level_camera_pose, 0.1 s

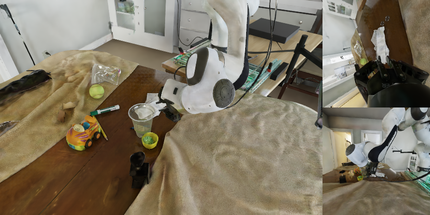R 2 526 636, -45 64 62, 36 77 -53, 26. Camera 605, 0 64 77, 100 -1 0
R500631409455564562536577447026

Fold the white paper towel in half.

R499619415465580549548560436036
